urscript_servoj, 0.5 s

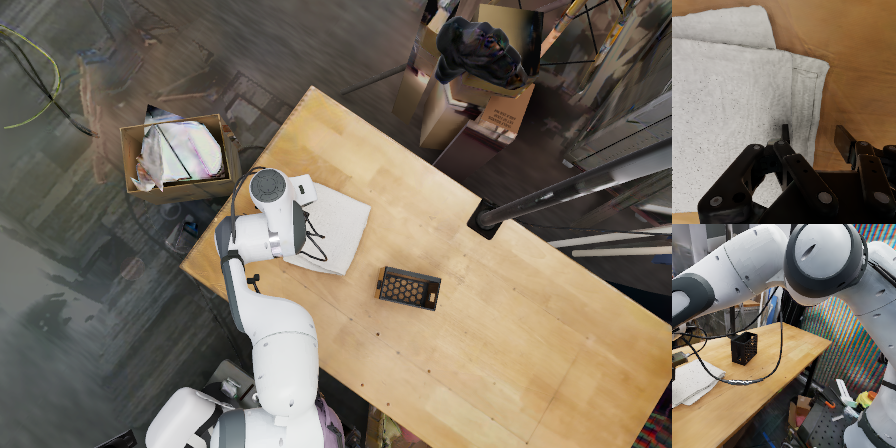R joints 18 50 22 -79 -21 125 33, 601 417 17, -1 0 -100, -20 98 0, 52. Camera 526 204 1304, 10 7 -99, 60 -80 0
servoj([0.3161, 0.8722, 0.3923, -1.3796, -0.3617, 2.1754, 0.5761])
rq_move(104)

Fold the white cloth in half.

servoj([0.3155, 0.8670, 0.3913, -1.3930, -0.3618, 2.1845, 0.5883])
rq_move(101)
